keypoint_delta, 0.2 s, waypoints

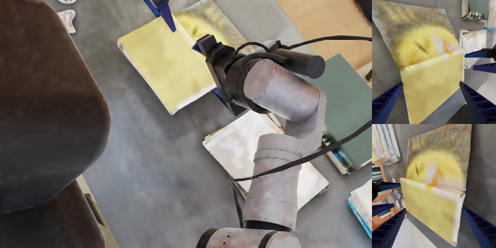R 43 876 414, -35 75 56, 42 66 -62, 103. L -44 874 529, 47 75 -47, 34 -64 -69, 103. Camera 975, 0 95 32, 100 0 0

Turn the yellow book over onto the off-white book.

R510472495486477500458491499 L500468489497495494495500488
